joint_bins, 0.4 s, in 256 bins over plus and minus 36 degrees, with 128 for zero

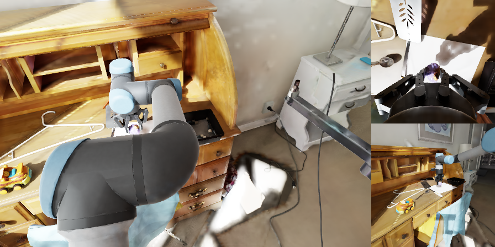R joints -198 -31 49 -108 -90 -11, 836 -128 61, 0 0 -100, -12 -99 0, 39. Camera 126 -7 759, 64 -32 -70, -44 -90 1

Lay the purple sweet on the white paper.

129 128 128 128 128 129 1
